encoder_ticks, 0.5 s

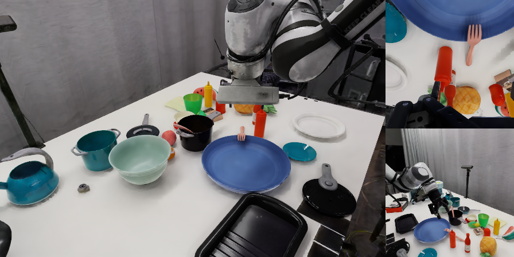R joints 0 18 5 -119 -46 136 102, 619 -27 151, 19 -45 -87, 89 45 -3, 88. Camera 295 572 492, 57 -63 -53, -76 -65 -4
2053,2248,2101,699,1530,3600,3209,88

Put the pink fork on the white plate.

2055,2272,2099,723,1512,3608,3240,88
